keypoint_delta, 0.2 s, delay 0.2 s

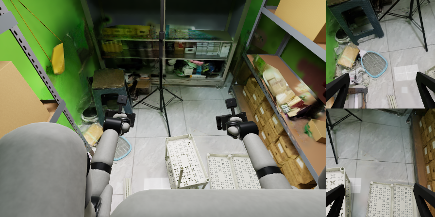R 331 618 531, 11 63 77, 98 -21 4, 89. L -204 612 538, -11 64 76, 98 21 -3, 89. Base. Camera 1288, 0 72 70, 100 -1 0

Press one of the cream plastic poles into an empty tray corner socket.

R506540484475483503476492520 L492545489496511489504519486 B500500500
